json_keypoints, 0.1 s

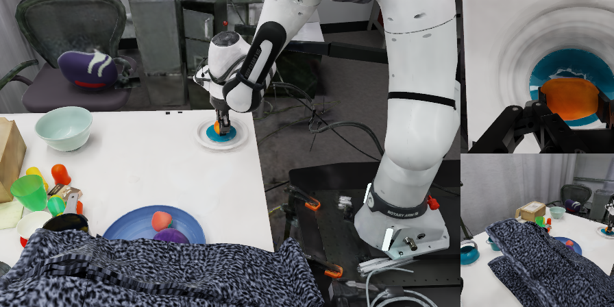R 398 -390 34, 4 -22 -98, -15 96 -22, 51. Camera 402 586 779, -2 -75 -66, -100 3 0
{"arm": {"points": [393.7, -363.7, 151.5, 403.3, -424.1, 42.2, 392.6, -355.2, 26.5]}}

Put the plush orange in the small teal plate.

{"arm": {"points": [395.9, -364.4, 150.5, 401.8, -406.4, 37.1, 397.2, -376.0, 30.0]}}
